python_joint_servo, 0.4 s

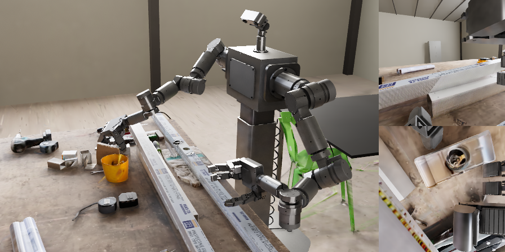R joints -38 120 -113 21 115 75 75, 605 -278 37, -24 8 -97, -35 92 16, 81, tips -60 -48 147, -84 -141 146, -60 -161 144, -6 -90 64. L joints -78 -54 -130 80 -120 -124 -7, 367 427 130, 93 1 -36, 13 -94 32, 129, tips -62 47 147, -95 192 126, -74 219 119, -11 105 32. Camera 943 1678 861, -32 -88 -34, -94 34 0
right.servo_j([-0.668, 2.096, -1.977, 0.374, 2.014, 1.301, 1.315])
right.gripper.move(0.081)
right.move_thumb(-0.060, -0.048, 0.147)
right.move_index(-0.084, -0.141, 0.146)
right.move_middle(-0.060, -0.161, 0.144)
right.move_ring(-0.006, -0.090, 0.064)
left.servo_j([-1.363, -0.938, -2.276, 1.396, -2.095, -2.163, -0.116])
left.gripper.move(0.129)
left.move_thumb(-0.062, 0.047, 0.147)
left.move_index(-0.095, 0.192, 0.126)
left.move_middle(-0.074, 0.219, 0.119)
left.move_ring(-0.011, 0.105, 0.032)

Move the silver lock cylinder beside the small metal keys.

right.servo_j([-0.663, 2.105, -1.937, 0.363, 1.973, 1.295, 1.320])
right.gripper.move(0.056)
right.move_thumb(-0.060, -0.061, 0.141)
right.move_index(-0.073, -0.122, 0.139)
right.move_middle(-0.049, -0.141, 0.138)
